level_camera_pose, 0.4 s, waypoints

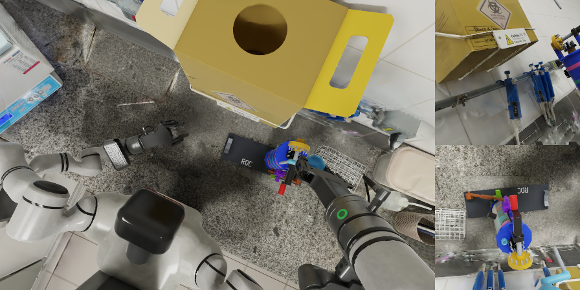R 177 451 9, 6 90 44, -93 -12 36, 38. L -112 765 133, 95 -14 28, 31 44 -84, 32. Camera 933, 0 99 11, 100 0 0
R544613252506590544407488536038 L472691283595486528531544416032

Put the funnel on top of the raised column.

R557620254516588546405500533000 L472691283595485528531544416033
